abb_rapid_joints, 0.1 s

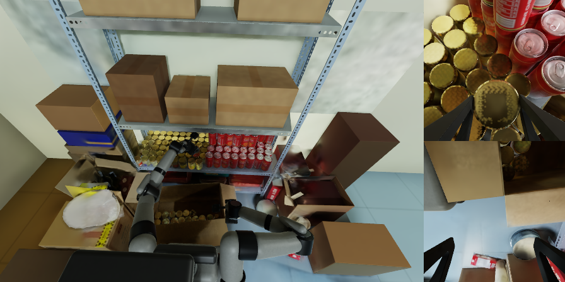R joints -54 74 -75 -142 -8 58 -57, 300 -183 -10, 1 -1 -100, 100 0 1, 89. L joints -62 12 -28 -61 25 53 -33, 683 60 149, 53 -46 -71, -66 -75 -1, 50. Camera -108 -69 1038, 70 1 -72, 4 -100 2
T_ROB_R: MoveAbsJ [-54.1,73.9,-75.5,-142.3,-7.6,58.3,-57.1], vmax, fine, tool0;
T_ROB_R: g_MoveTo 89.2;
T_ROB_L: MoveAbsJ [-61.6,11.7,-28.4,-60.5,24.9,53.0,-33.3], vmax, fine, tool0;
T_ROB_L: g_MoveTo 49.8;

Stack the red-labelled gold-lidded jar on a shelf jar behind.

T_ROB_L: MoveAbsJ [-61.2,11.8,-28.3,-60.9,25.1,53.2,-33.1], vmax, fine, tool0;
T_ROB_L: g_MoveTo 64.8;
